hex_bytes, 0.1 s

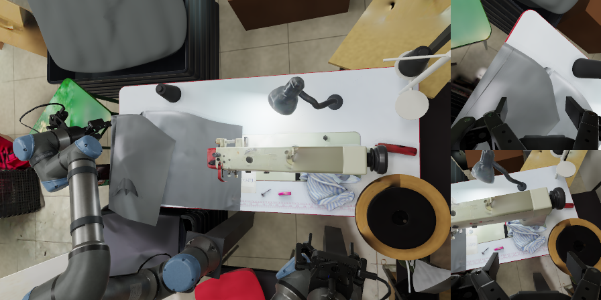R 18 802 -203, 5 89 46, 99 3 -17, 88. L -797 1037 97, 22 94 26, 79 -33 51, 78. Camera 1218, -29 96 2, 96 29 0

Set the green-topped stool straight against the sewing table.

8008008008008008000007F86AB79478182D7A62B1
